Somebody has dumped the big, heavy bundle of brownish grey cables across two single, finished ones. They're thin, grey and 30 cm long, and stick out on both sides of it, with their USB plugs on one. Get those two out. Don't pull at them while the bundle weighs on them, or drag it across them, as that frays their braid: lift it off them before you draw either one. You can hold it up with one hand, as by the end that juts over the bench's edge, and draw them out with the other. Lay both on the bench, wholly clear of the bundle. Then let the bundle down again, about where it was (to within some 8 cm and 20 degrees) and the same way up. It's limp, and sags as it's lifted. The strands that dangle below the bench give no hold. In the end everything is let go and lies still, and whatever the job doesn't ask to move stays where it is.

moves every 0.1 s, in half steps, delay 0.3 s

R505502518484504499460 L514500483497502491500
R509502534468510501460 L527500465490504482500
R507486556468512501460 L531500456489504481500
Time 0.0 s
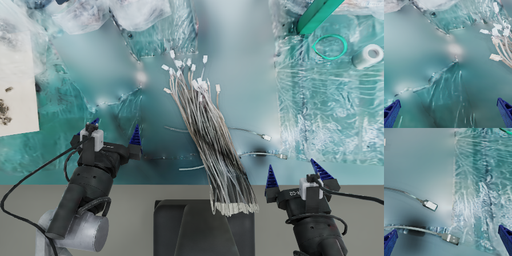C587 R557687236491561578599496515104e571621122 L446684263514558580599499484104e431641142

R508488555467510500471 L531498456490504479500e452472479
R504490553467510500484e534578655 L532500454490504479500e446470480
R503496547467512500494e534556662 L534500455490506479500
R498502539468512501500 L535500456490504479500
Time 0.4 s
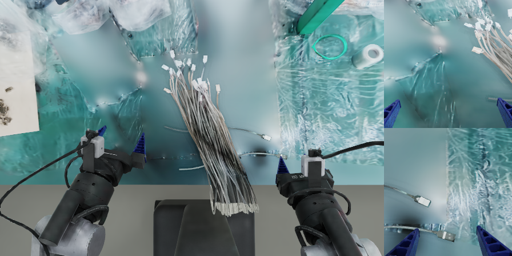C587 R559689242496580560600499508049e573636140 L452684256524560576597484482104e427638139

R496506533468514501500 L531500456490504479500
R493506522480524506500e503508588 L534498455490504479500
R493504515491534511500e507500548 L531500456490504479500
R496508502491534511500 L534498455490504479500
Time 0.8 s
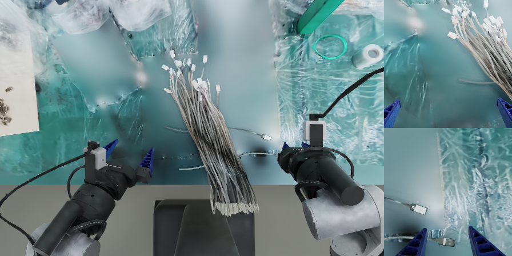C587 R559690249500592538600500498044e576645166 L459684247536561570593468480104e420633135

R493506503491536511500 L529502455489504481500
R494506506492538509500e499500528 L532500454490504479500
R494506506492536509500e513494528 L531500456490504479500
R493508503492534509500 L530504453488504478500
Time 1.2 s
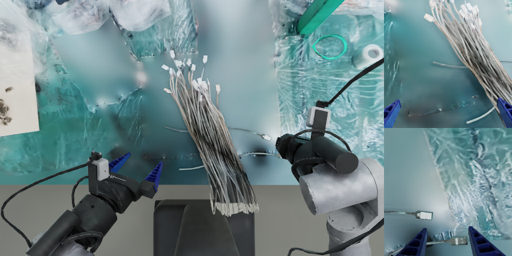C587 R558690251502595531596507472044e575646177 L466684238548560565586452481104e415627132

R492508502492536512500 L531502456490506479500
R493508500491534511500e528488523 L530504453489506481500
R494508501491534511500e528486523 L530504453489504481500
R492508502492534509500 L530504453487504480500
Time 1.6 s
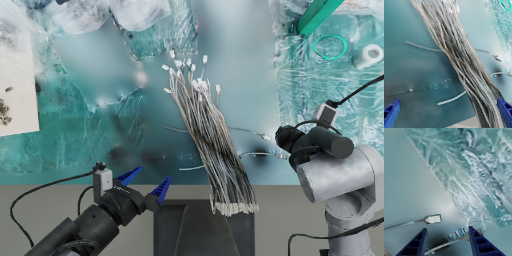C587 R556692252502597526584512447044e576646182 L473683229559555559576438482104e409622130

R491508499492536509500 L532504454487504480500
R488508500491536511500 L531502456490504479500
R491510499491536511500 L531502456490504479500
R493510500494536510500 L527510458489504481500
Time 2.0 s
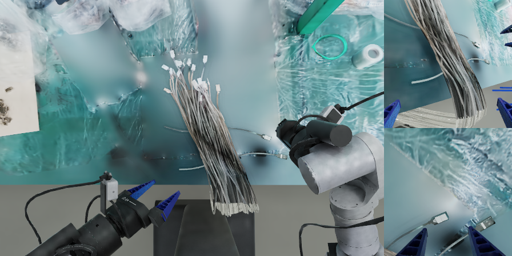C587 R554693252501598519565514426044e579644186 L480683220569550552565426485104e404618131

R489510498492536512500 L525514461489504481500
R489510498491538511500e510496506 L519520467488504478500
R489510498491538511500e513494509 L515522476488504478500
R491508499492534509500 L508528484489504481500
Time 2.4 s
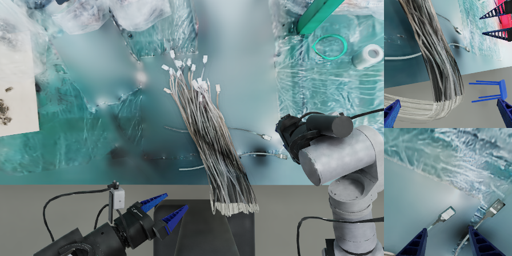C587 R552695252497599514542514410044e578645187 L486684211578542547553416489104e403618132

R489508498491536511500 L507528485490504479500
R488508500492538512500 L504532486490504479500
R491510499494536510500e513496499 L502534489489502481500
R495508497494522506500e534488503 L499522497495500490500
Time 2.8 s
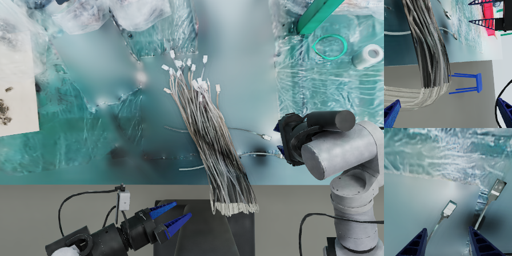C587 R550697251492599509515510402044e578644188 L489688206586532540537407495104e408623133

R498508496495516504500 L500520496494502491500
R493506500496520507500 L502520494493502488500
R494506498496522507500e514494500 L502522494494502487500
R497504498495514504500e529488502 L500514496495502492500
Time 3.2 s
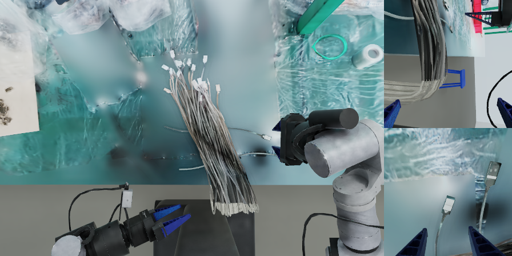C587 R549698251489599507497507400044e579644188 L489692205589526538528404499104e411628136

R500506496496510502500 L501512498496500495500
R496504500498512503500 L502510497497500493500
R496504500498512503500e521490501 L502512497497502493500
R496504500498512503500e528486504 L501510498497502493500
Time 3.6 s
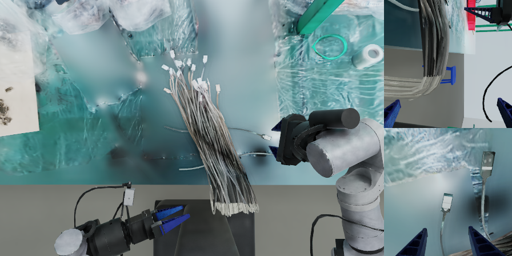C587 R548699251486599506484504401044e582643187 L490696204591521536522402503104e413632139

R499504497496510502500 L501510498497502493500e519514507
R497504498496510502500 L502510497497500493500e520514506
R498502499499508502500 L499508502
Re519488503
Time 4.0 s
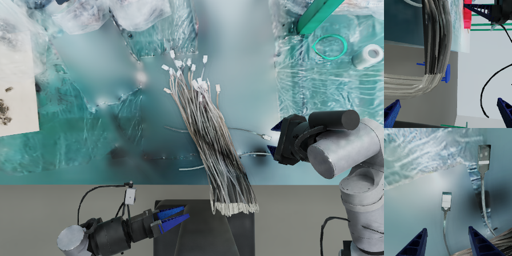C587 R547699251484599506475502403044e585641187 L490697203593517534517402504104e414635141

Re520488506
hold
hold
hold
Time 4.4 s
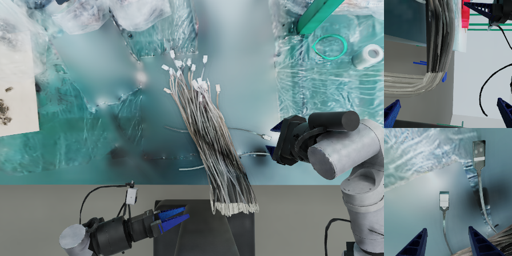C587 R547700251483598505471500404044e586641187 L490699202593516534515401506104e417636142

hold
hold
hold
R499504502 L528508504
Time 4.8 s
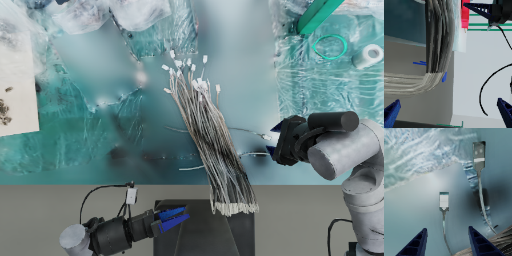C587 R547700251483598505471500404044e587640187 L490699202593516534515401505104e417637142

R499508502 L557514508
R502510501498502499500 L559512505
R502510501e519488507 L557514508499498502500
R499510502499504502500e522486507 L565518511
R503510499 L558510509
R499512497 L555510511
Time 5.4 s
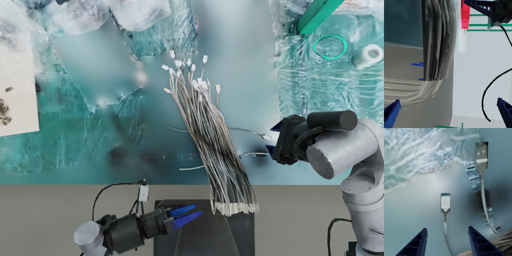C587 R546701252483598506470500405044e588640188 L501702205592516535515401505104e422640143

R501512498 L557512515
R501512498498502499500e509492504 L555508514
R501510498e512492503 L544508514
R501510498 L536506511
